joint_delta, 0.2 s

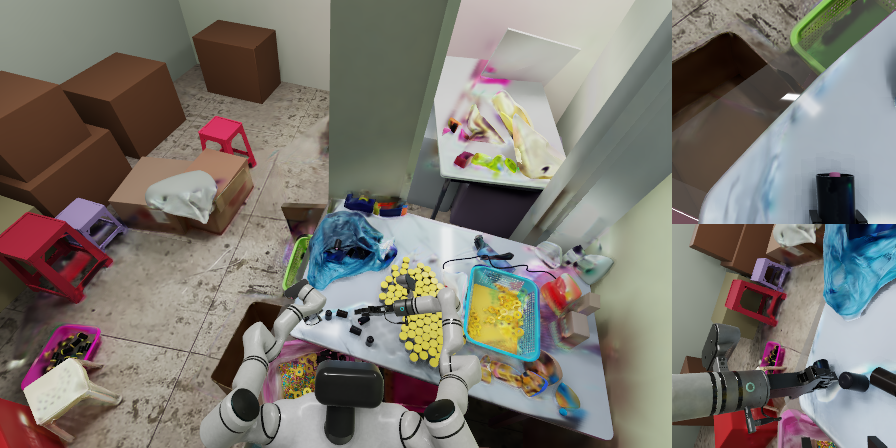R joints 44 101 -74 -43 -96 -90 161, 403 -78 176, 7 84 -54, 24 -54 -81, 50. L joints -64 -117 102 42 150 74 -253, 441 112 24, 20 2 -98, 60 -79 11, 29. Camera -114 29 1328, 63 1 -78, 5 -100 3

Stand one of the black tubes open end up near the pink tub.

R500500500500500500500499 L538515504609504550483472
